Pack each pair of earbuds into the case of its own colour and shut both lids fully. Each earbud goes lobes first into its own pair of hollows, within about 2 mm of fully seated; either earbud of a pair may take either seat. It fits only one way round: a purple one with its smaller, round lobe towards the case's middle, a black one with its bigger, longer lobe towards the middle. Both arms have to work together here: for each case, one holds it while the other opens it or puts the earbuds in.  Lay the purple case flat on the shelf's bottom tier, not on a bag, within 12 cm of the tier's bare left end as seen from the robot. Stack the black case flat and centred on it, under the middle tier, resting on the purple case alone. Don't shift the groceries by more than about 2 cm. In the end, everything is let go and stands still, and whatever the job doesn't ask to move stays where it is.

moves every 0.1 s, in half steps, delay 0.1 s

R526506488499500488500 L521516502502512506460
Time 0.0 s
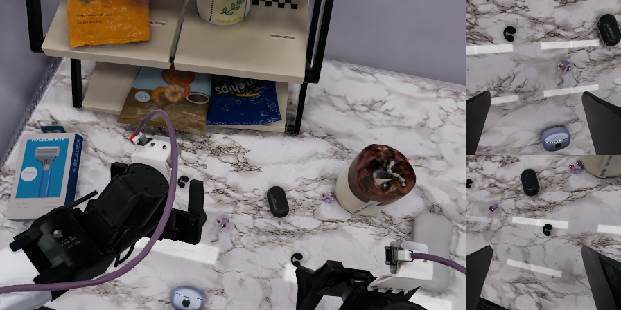C567 R544658266487555583595532494104 L477664295535573558593481468104

R551510475499500475500 L544534502503524512460
R573514465498500463500 L564548505507536517465
R588518458496500457500 L579548507513544517491
R588524458495500454500 L585536513518544512495
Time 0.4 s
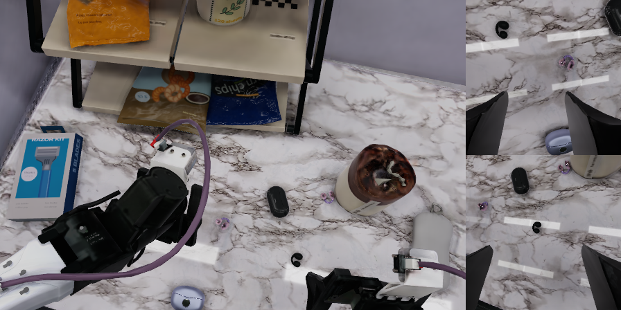C567 R549658263491555583597524494104 L480672293533578553591488460061

R584530459491500455500 L584526518521542507500
R567528466491498461500 L574512520519536501500
R546520479492498473500 L567504523518530497500
R528514488495498481500 L560496522517524493500
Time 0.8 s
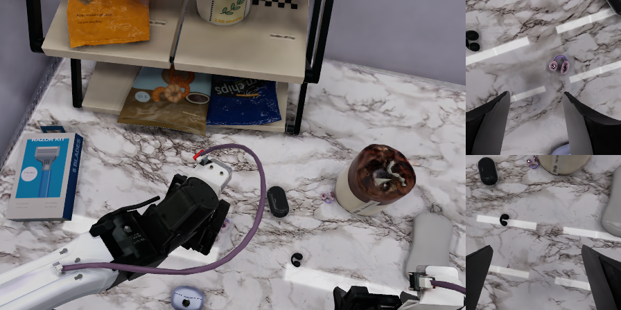C567 R560659258501556583600507494104 L487681293535580549583498444058

R515512494497498488500 L558496521515520494500
R511510495498500492500 L552496516513518494500
R509510495498502494500 L548494515510516493500
R510508497 L544490515510514493500
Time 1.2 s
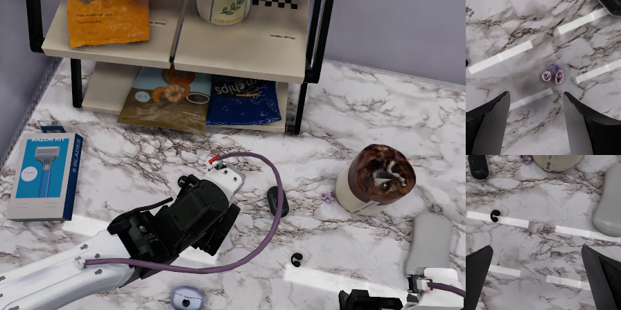C567 R562660258502557582600502496104 L491686294537579549578502437058

R508506498 L544490515510512491500
R508502500 L543492513510512493500
R506500500 L543494511510512493500
L539490512509512493500
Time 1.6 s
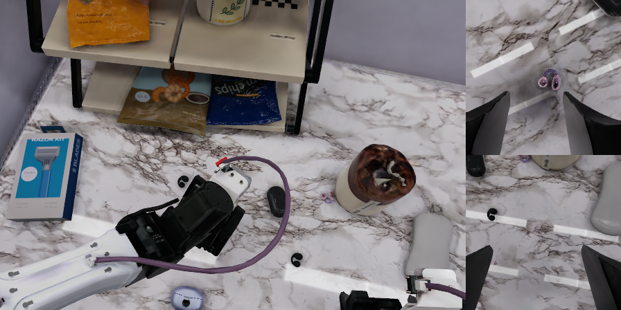C567 R562661257503558581600501495104 L493687294539578549576503435058

L532484512508508491500
L529480513508506491500
L529478513508506491500
L528480511506506492500
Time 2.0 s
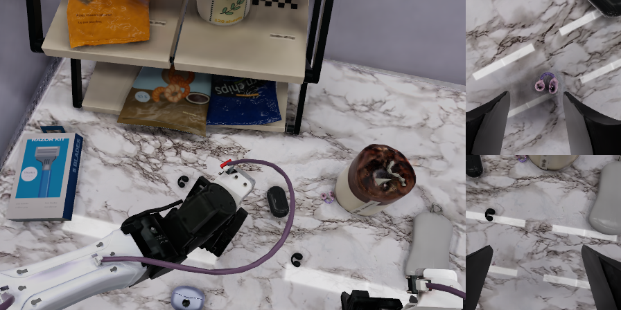C567 R563661257504558581600500495104 L494688295539578549575503434058

L526480509506506492500
L526482509504504493500
L518488505505504495500
L511494503
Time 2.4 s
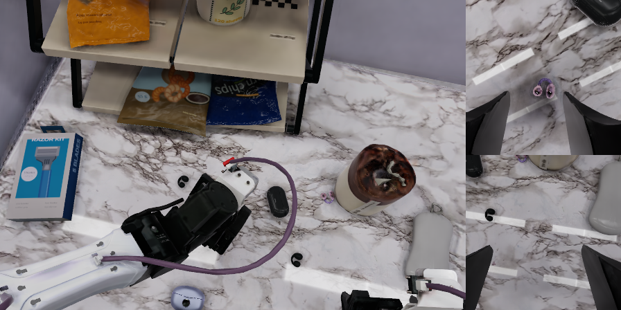C567 R563661257504558581600500495104 L497686296542576550574503433058

hold
hold
L498504499
L498502499
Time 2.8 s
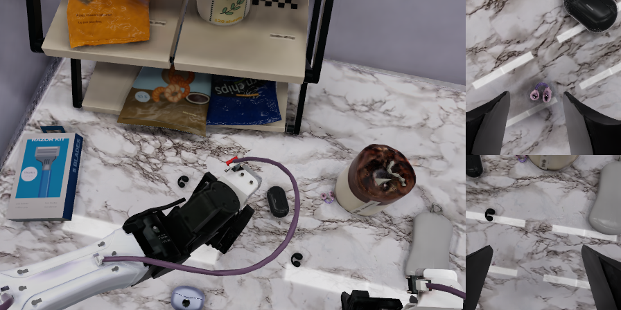C567 R563661257504558581600500495104 L498686296544575550573503432058

L498502499
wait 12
L496506495
L494512493
L494512493
L491518492
L491524492
L491522492
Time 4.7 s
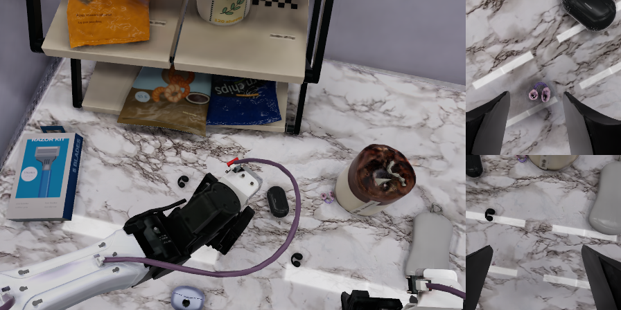C567 R563661257504558581600500495104 L498686296544575550573503431058

L494522493
L495524497
L495526497
L495530497
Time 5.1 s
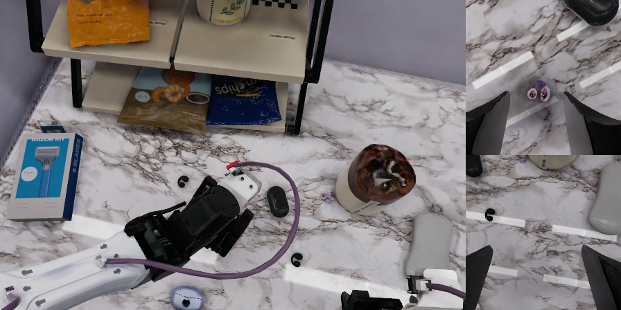C567 R563661257504558581600500495104 L498688295544575549572503431058

L495526497
L498522499
L498520499
L498520499
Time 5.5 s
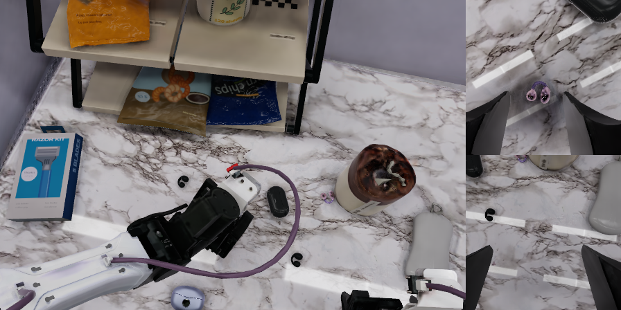C567 R563661257504558581600500495104 L498690295544575549572503431058

L495520497
L495520497
L496520499
L496520499
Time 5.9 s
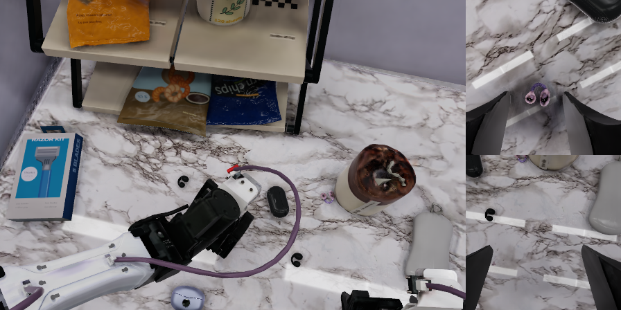C567 R563661257504558581600500495104 L498692295544575549572503431058

L496520499
L493518498
L493518498
L491518496
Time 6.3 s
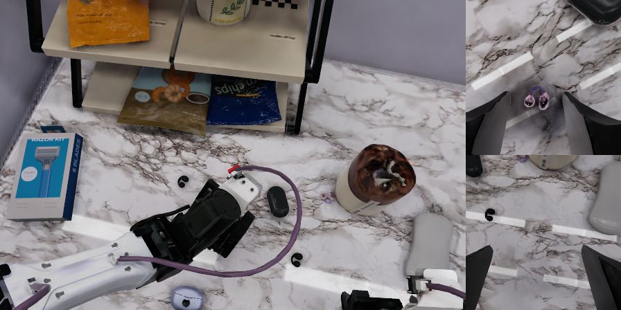C567 R563661257504558581600500495104 L499692295544575550572503431058

L490518494
L488518495
L488518495
L488518495
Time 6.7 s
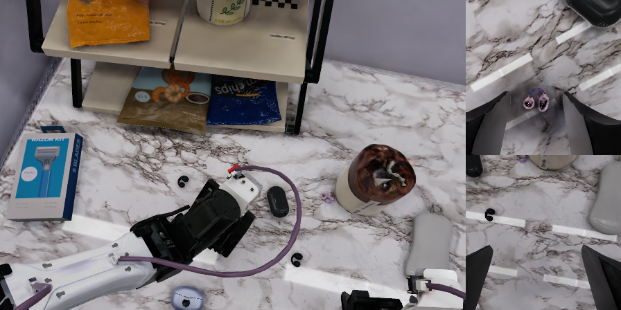C567 R563661257504558581600500495104 L499692296545574550572502431058

L500500500500500500500
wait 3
L493500498
L489500497
L489500497
L489500497
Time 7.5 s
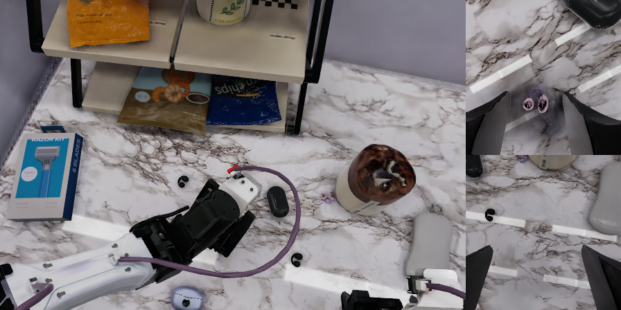C567 R563661257504558581600500495104 L499692296546573551573502431058

L489500497
L489500497
L489500497
L490500494
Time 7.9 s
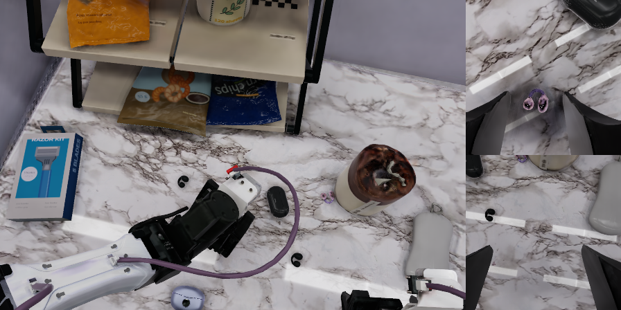C567 R563661257504558581600500495104 L499692296546573551573502431058

L493500496
L495500497
hold
L498500499500500500495
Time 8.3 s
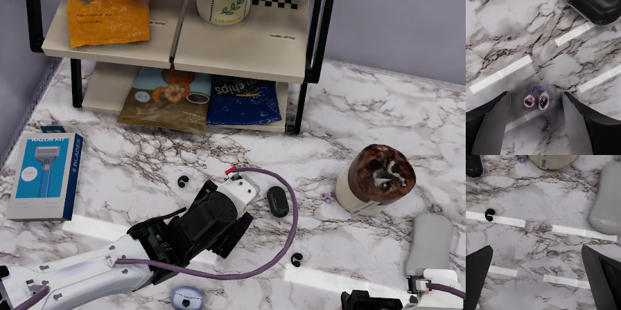C567 R563661257504558581600500495104 L498692295546573551573502431058

L499500498500500500495
L500500500500500500490
L500500500500500500490
L501500502500500500490
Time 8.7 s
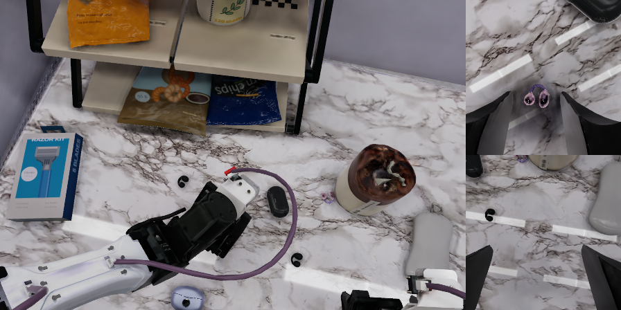C567 R563661257504558581600500495104 L498692295546573550572502431050

L502500501500500500490
L502500501500500500490
L502500501502500499490
L502500501502500499490
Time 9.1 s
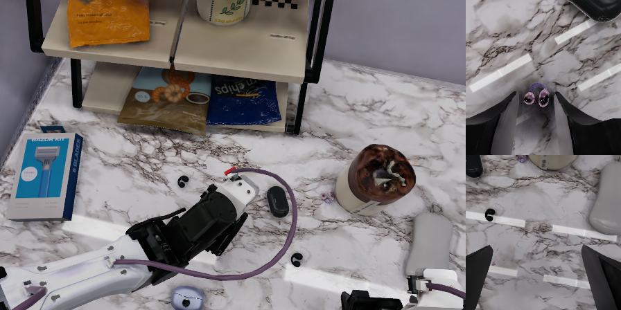C567 R563661257504558581600500495104 L498692295546574550572502431035

L503500503502500499490
L501500504502500499490
L501500504502500499490
L501500504502500499495
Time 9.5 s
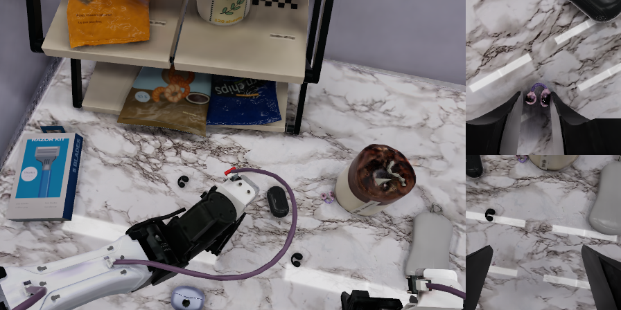C567 R563661257504558581600500495104 L498692295546574550572502431028

L503500503502500499495
L503500503502500499495
L503500503502500499505
hold
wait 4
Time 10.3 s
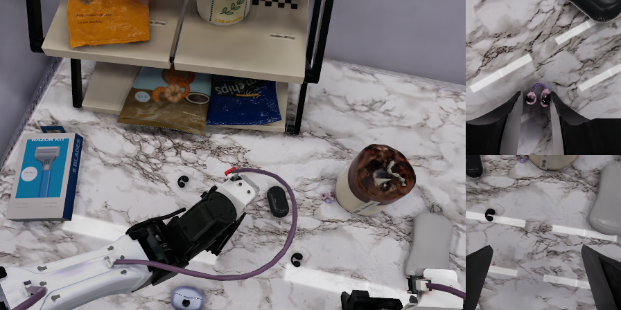C567 R563661257504558581600500495104 L498692295546573550572502431028

hold
L500482500
L500464500
L504438491498504501500
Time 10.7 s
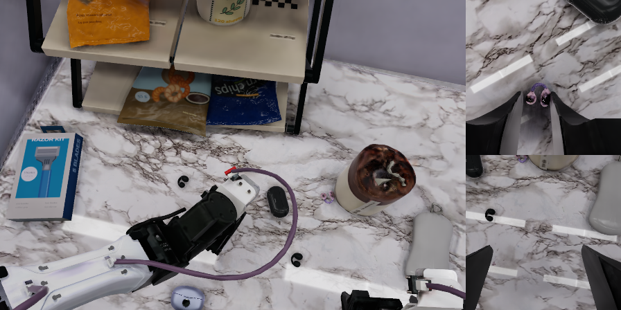C567 R563661257504558581600500495104 L498692295546573551572502431028

L508414483498510501500
L523396464499526498500
L539388447500542494500
L545412425498554494500
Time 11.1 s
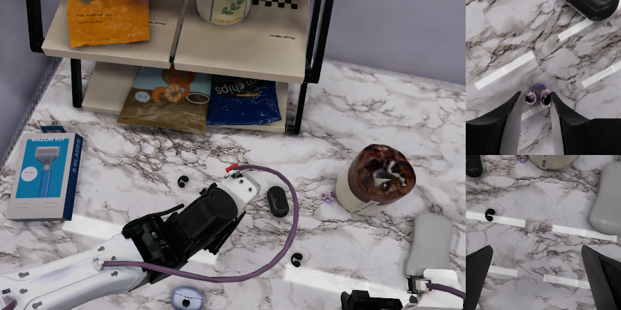C567 R563661257504558581600500495104 L498686294545575549570504428028

L546438412497560497500
L545460408495562497500
L547466410495564497500
L550466411496564495500
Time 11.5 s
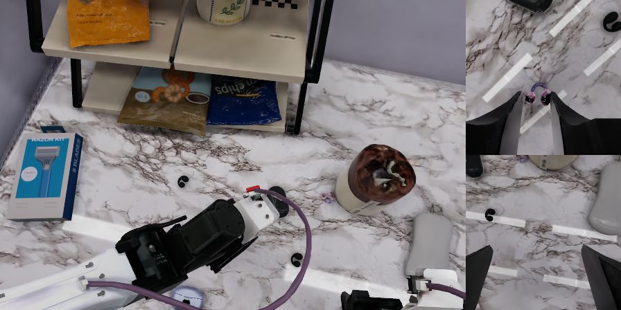C567 R563661257504558581600500495104 L503681283555576535549504413028

L551466411498566492500
L554478412498566492500
L551492417497562490500
L544494435495548491500
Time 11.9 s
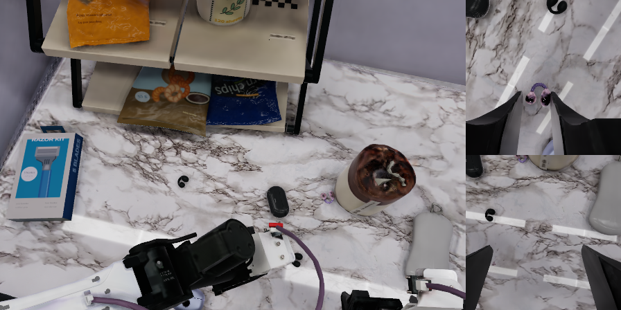C567 R563661257504558581600500495104 L507682271561577517523504403028

L538508452495538491500
L531512464497528490500
L531514470497522488500
L525514470497520490500
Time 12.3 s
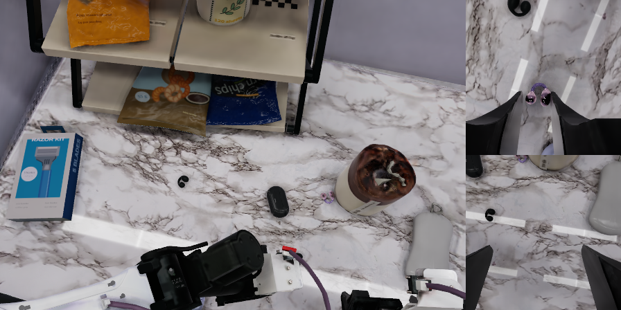C567 R563661257504558581600500495104 L511686266562578507507504400028

L521508473495516491500
L521504477495514491500
L519502480495510489500
L517504481495510491500
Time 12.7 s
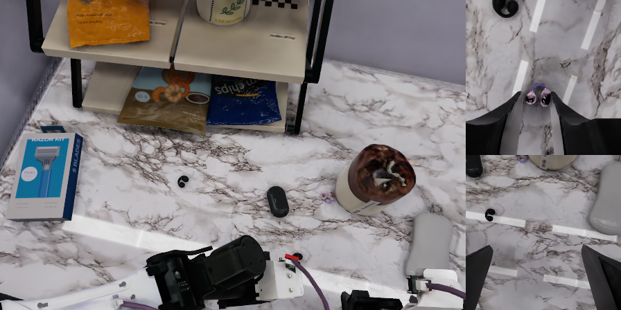C567 R563661257504558581600500495104 L511690265563578505503504400028

L513504482495508491500
L516502483495508491500
L516500483495508491500
L516496483495508491500
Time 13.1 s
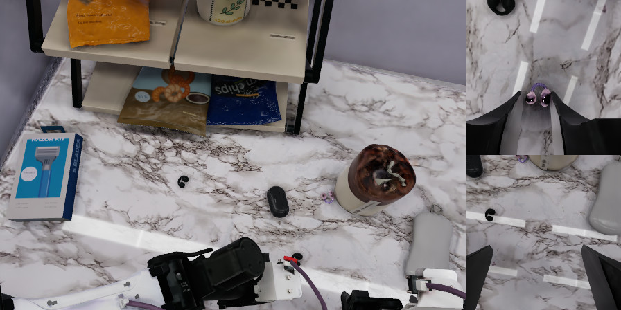C567 R563661257504558581600500495104 L512692265563577505503504400028

L513496482494508493500
L509496481495508495500
L509496481493508496500
L507496479493508496500
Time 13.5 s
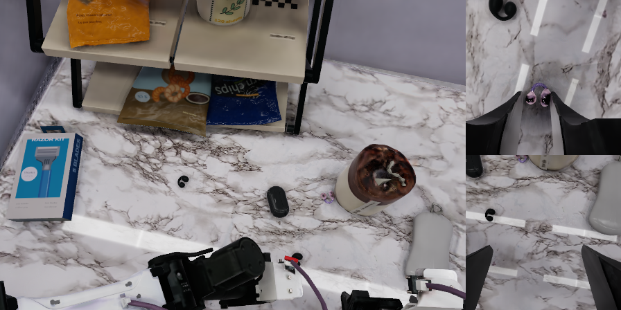C567 R563661257504558581600500495104 L512692265564576505503504400028

L507496479493508496500
L505496482495506497500
L504496486495504497500
L504496493
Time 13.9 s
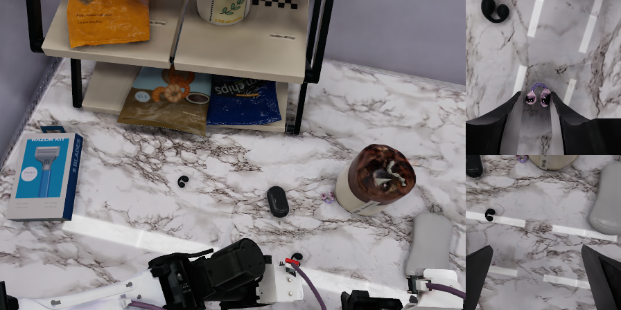C567 R563661257504558581600500495104 L513692263565576502500502400028

L501496498
L501496502
L501496504
L501496504
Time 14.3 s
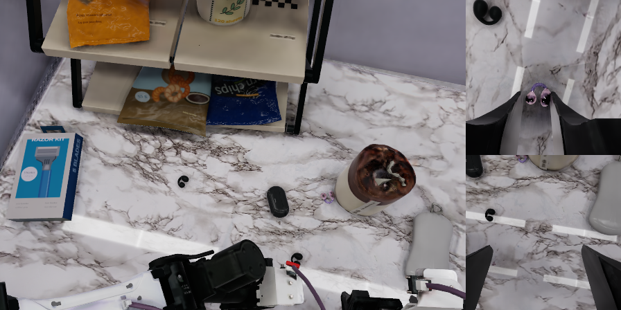C567 R563661257504558581600500495104 L513692262565576500499501400028

L501496504
L501496504
L501496504
L501496504
L501496504
L501496504
L501496504
L501496502
L501496502
hold
L501496502
hold
L501496502502500499518
L501498502502500499518
L501498502502500499515
hold
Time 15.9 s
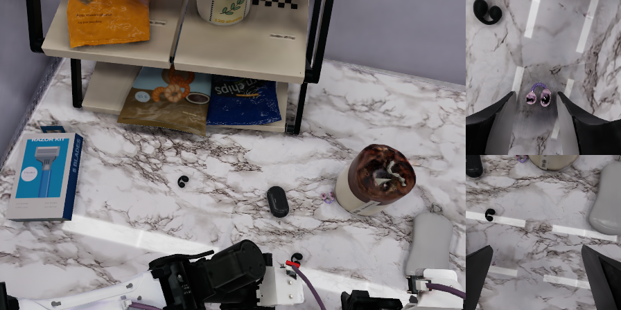C567 R563661257504558581600500495104 L513692262565576500499501400045

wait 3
L501480502
L501464502
L501446502
L502434501
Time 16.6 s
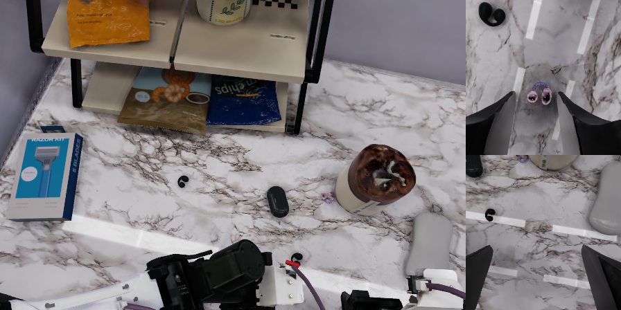C567 R563661257504558581600500495104 L513690262566575501500502400045

L524426526499500496500
L539424549498498492500
L548448567497498490500
L550474573497498490500
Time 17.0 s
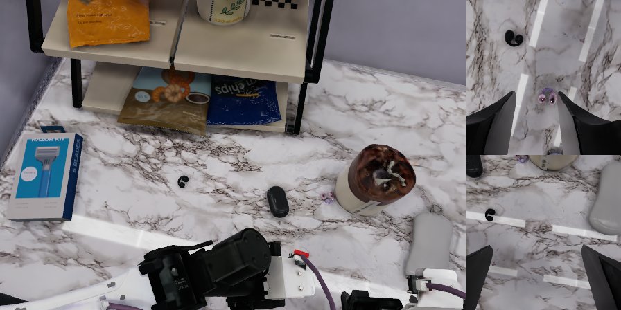C567 R563661257504558581600500495104 L518677267571570504502504400045

L551506569494502493500
L537522542493504498500
L547512547495506491500
L557498554498504484500
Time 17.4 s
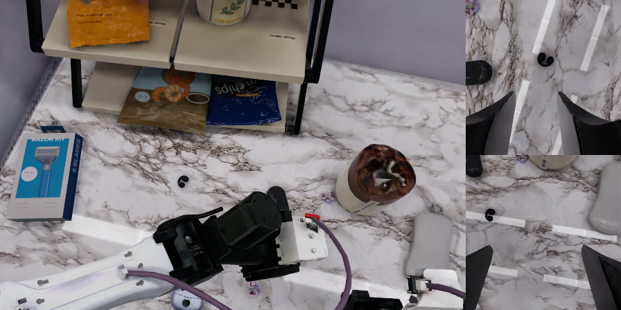C567 R563661257504558581600500495104 L524676277573568506505503400045

L572490571500504477500
L560494558501504481500
L558498558501504481500
L560496558499504482500
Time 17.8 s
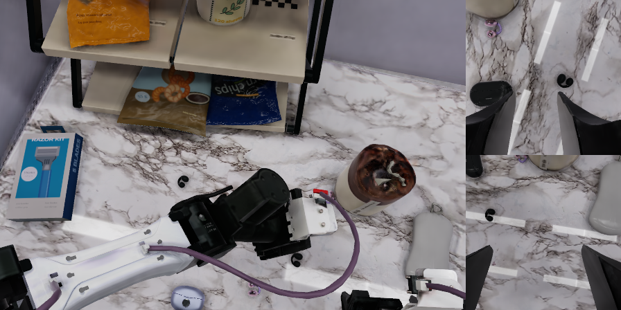C567 R563661257504558581600500495104 L531676286577563507507502400045

L573494573500504479500
L559496560499504484500
L554504559499502484500
L556508557499504482500
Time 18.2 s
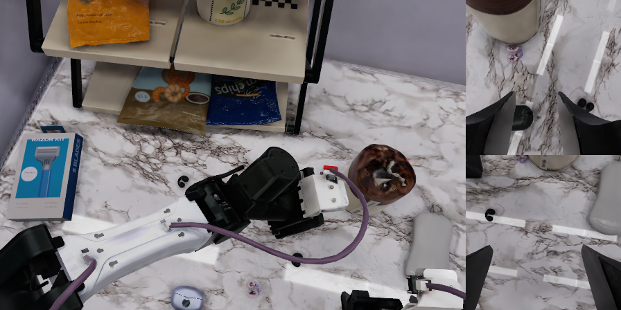C567 R563661257504558581600500495104 L539675296582556509509503400045

L564508565498502480500
L554510557499502484500
L542520546498502486500
L536524533497504488500
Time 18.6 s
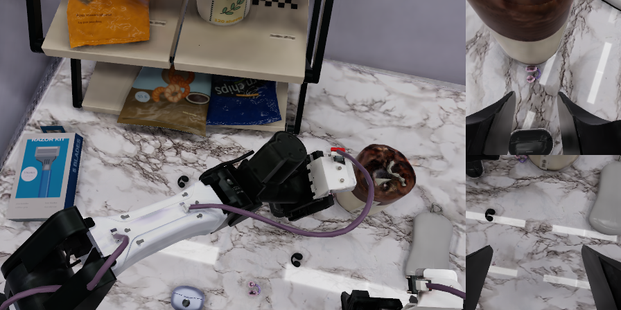C567 R563661257504558581600500495104 L545676304585551510510504401045

L535528528497504488500
L530530527497504490500
L524528524497502490500
L523520523497502490500
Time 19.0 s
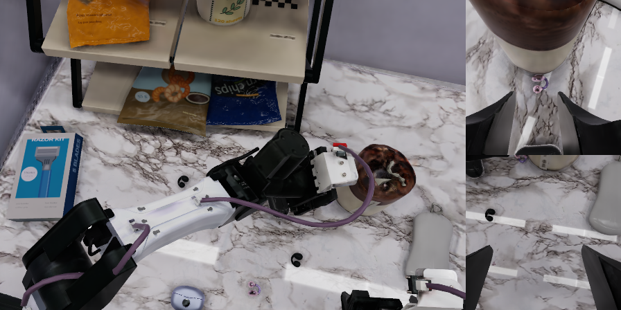C567 R563661257504558581600500495104 L549680307587548510510504401045

L523514521497502490500
L522514519498504492500
L520516519498504492500
L518520520498504492500
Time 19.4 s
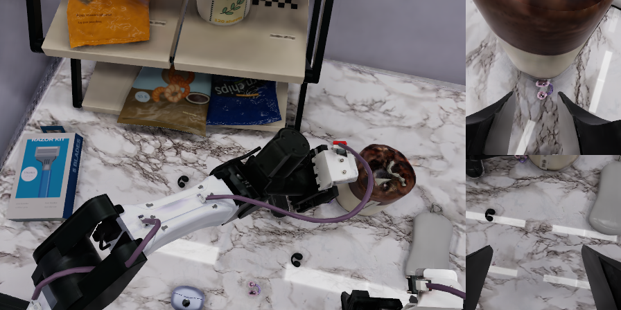C567 R563661257504558581600500495104 L551682309588546511510504401045

L513518515498502494500
L510514512
L509510510
L509508508
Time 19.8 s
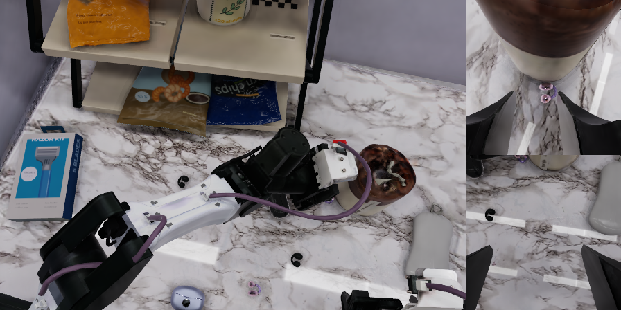C567 R563661257504558581600500495104 L552683310589545511511504401045

L509510508
L509510508
L506510507
L503508503
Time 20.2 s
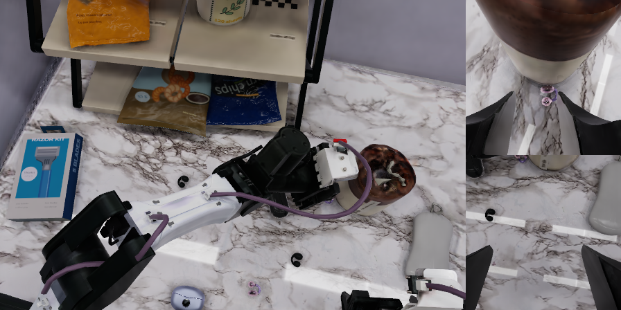C567 R563661257504558581600500495104 L552684311589544511510504401045

hold
L502496499
L504496499
hold
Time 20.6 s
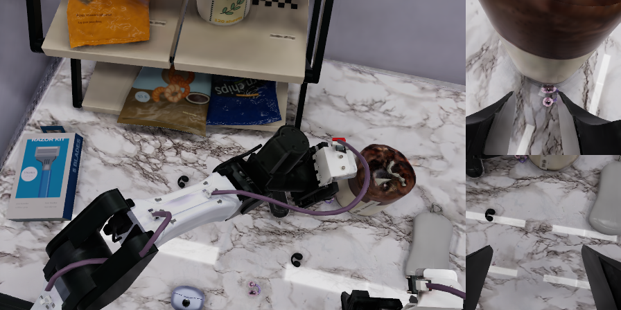C567 R563661257504558581600500495104 L553685311589544510510502401045

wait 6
L502502493498502501500
L505504488
L506504486498504501500
L509504481
